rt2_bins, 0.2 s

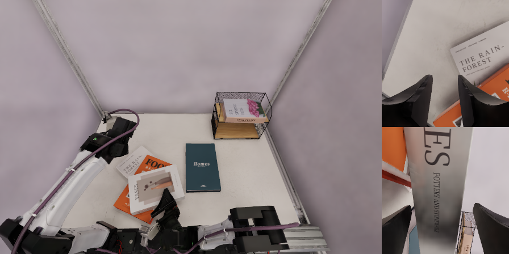R 148 78 107, 82 54 -21, 18 11 98, 81. L 297 301 245, 57 50 -66, 43 -86 -28, 36. Camera -68 1 836, 64 -4 -77, -2 -100 3

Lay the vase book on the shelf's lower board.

0 128 128 128 128 128 128 37 128 128 128 128 128 128 150
